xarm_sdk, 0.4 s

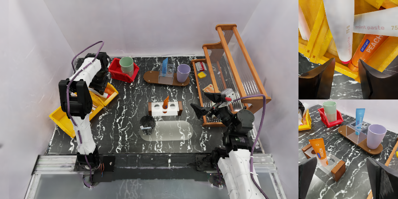R 245 -213 227, 80 60 5, 60 -80 -1, 90. L 407 312 81, 2 43 -90, 99 -15 -5, 39. Camera -123 11 849, 51 2 -86, 0 -100 -2
right.set_servo_cartesian([245.3, -213.5, 226.7, -6.4, -86.9, -136.7])
right.set_gripper_position(845)
left.set_servo_cartesian([406.9, 311.8, 80.5, -176.6, -25.0, 79.7])
left.set_gripper_position(368)

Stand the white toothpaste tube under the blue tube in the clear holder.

right.set_servo_cartesian([245.3, -213.5, 226.5, -4.6, -87.0, -138.6])
right.set_gripper_position(848)
left.set_servo_cartesian([403.1, 324.9, 59.0, -174.7, -27.3, 79.2])
left.set_gripper_position(370)
